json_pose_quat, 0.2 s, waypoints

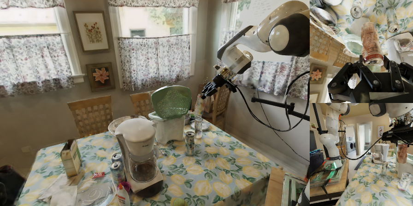R 565 -336 353, 59 38 -71, -57 82 -4, 56. Camera 171 552 702, 63 -68 -38, -75 -66 -6
{"arm": {"position": [0.565, -0.336, 0.353], "rotation": [0.366, -0.282, 0.882, 0.096], "gripper": 0.056}}

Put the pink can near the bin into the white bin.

{"arm": {"position": [0.646, -0.400, 0.392], "rotation": [0.359, -0.365, 0.845, 0.157], "gripper": 0.054}}
